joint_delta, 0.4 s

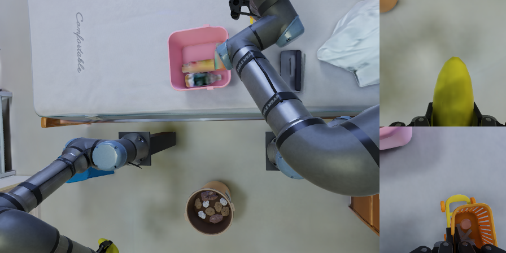R joints -62 -98 -119 -49 87 -53, 503 -237 612, 9 -2 -100, 98 -16 9, 4. L joints -273 -109 -119 -42 90 -64, -496 497 527, 0 0 -100, -87 49 1, 47. Camera 151 -197 1535, -4 25 -97, -2 -97 -25

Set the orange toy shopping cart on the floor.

R471472483546502476496 L500500500500500500460
